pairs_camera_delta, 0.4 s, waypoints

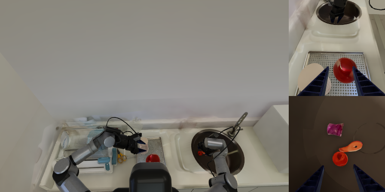R 487 467 1270, 5 45 89, 70 61 -35, 59. L 4 353 1037, 85 32 42, 10 69 -72, 49. Camera 1191, -3 -69 -72

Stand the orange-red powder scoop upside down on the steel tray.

R: position x=+1 y=+10 z=+6 rotation rx=-1.1 ry=+0.1 rz=-0.5 grip=-1 | L: position x=+1 y=+14 z=-21 rotation rx=-3.8 ry=+5.8 rz=-14.0 grip=-1
